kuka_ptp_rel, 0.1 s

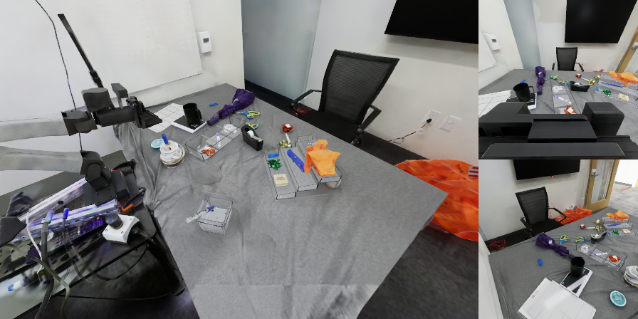R joints 6 38 22 5 0 0, 291 31 230, 97 11 -20, 11 -99 0, 35. Camera 192 -728 610, 39 62 -67, 81 -58 -6

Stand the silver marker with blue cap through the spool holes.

PTP_REL {A1 0.15, A2 -0.14, A3 0.00, A4 -0.09, A5 0.15, A6 0.03}
GRIP(34.4)
